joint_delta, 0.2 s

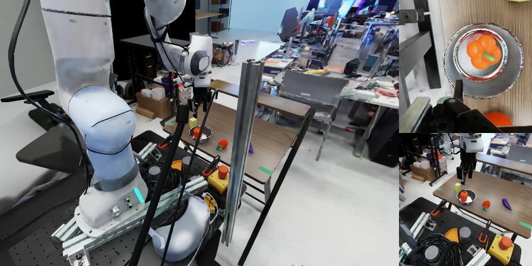R joints -5 8 13 -142 -4 149 103, 471 78 155, -1 1 -100, 100 -2 -1, 67. Camera -143 -450 644, 60 52 -60, 65 -76 0

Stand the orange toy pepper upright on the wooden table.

R509523493503480522529501
